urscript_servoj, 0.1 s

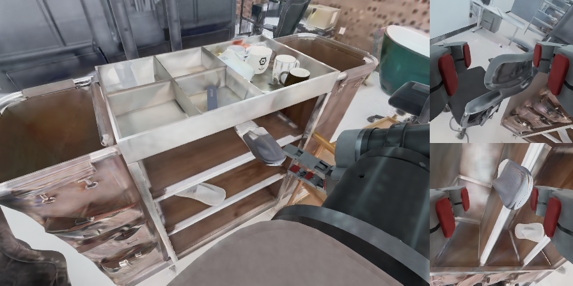R joints 52 -108 -7 -80 117 87 -46, 208 -598 212, 96 -15 -23, -27 -27 -92, 106. L joints 0 -45 -51 -122 56 -62 158, 342 497 545, 94 0 -35, 12 -94 33, 106. Torso joints 19. Base. Head -45 45. Camera 57 -56 787, 50 -50 -71, -70 -71 1
servoj([0.9102, -1.8814, -0.1293, -1.3987, 2.0393, 1.5101, -0.7982]) # right
rq_move(0) # right
servoj([-0.0003, -0.7855, -0.8988, -2.1254, 0.9816, -1.0849, 2.7537]) # left
rq_move(0) # left
set_torso([0.019])
set_base([0.000, 0.000, 0.0000])
set_head([-0.7857, 0.7866])

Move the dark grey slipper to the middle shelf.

servoj([0.9603, -1.8546, -0.1392, -1.1323, 2.0765, 1.6088, -0.8237]) # right
rq_move(1) # right
set_base([0.000, 0.000, -0.0011])
